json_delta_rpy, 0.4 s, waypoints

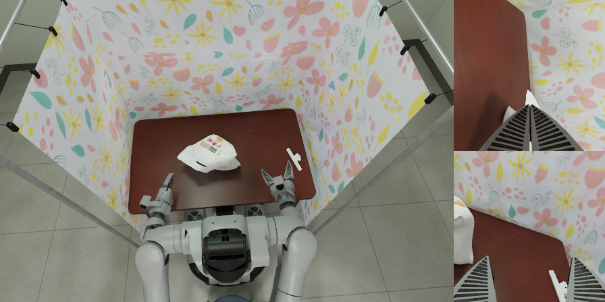R 365 -262 205, 93 0 -36, 12 -94 32, 119. L 384 246 157, 94 -16 -31, 31 -6 95, 0. Camera -199 -3 1386, 49 -2 -87, -8 -100 -2

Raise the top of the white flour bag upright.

{"left": {"position": {"x": 68.0, "y": -43.7, "z": -80.4}, "rotation": {"roll": -1.9, "pitch": -8.4, "yaw": -19.6}}}
